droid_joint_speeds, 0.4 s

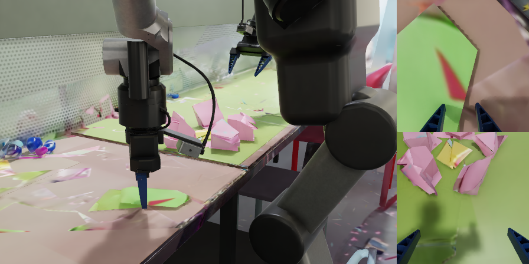R joints -55 -100 68 -87 35 -66 -10, 333 -332 167, 5 62 -79, 100 -9 -1, 101. L joints -57 102 -97 -130 -116 -42 -7, 181 379 17, -1 -1 -100, -70 71 0, 32. Camera -302 913 373, 53 -80 -29, -83 -55 0

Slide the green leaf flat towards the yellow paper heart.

[0.00, 0.00, 0.00, 0.00, 0.00, 0.00, 0.00, 0.00, 0.00, 0.01, 0.00, 0.00, 0.01, 0.00, 0.01, 0.72]
